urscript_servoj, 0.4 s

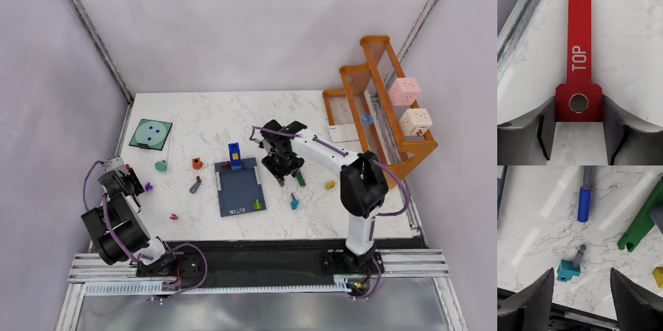R joints 36 111 89 -64 3 0, 280 -102 83, 9 2 -100, 60 -80 4, 52. L joints 35 82 22 26 8 5, 288 481 24, 74 35 -58, 44 -90 1, 41. Camera -167 28 953, 50 0 -87, -1 -100 -1
servoj([0.6349, 1.9310, 1.5542, -1.1217, 0.0569, 0.0043]) # right
rq_move(100) # right
servoj([0.6109, 1.4379, 0.3826, 0.4463, 0.1388, 0.0904]) # left
rq_move(134) # left

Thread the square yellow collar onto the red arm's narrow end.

servoj([0.4917, 1.7797, 1.3993, -1.1345, 0.0569, -0.1594]) # right
rq_move(97) # right
servoj([0.6106, 1.4199, 0.3961, 0.4797, 0.1391, 0.0898]) # left
rq_move(255) # left
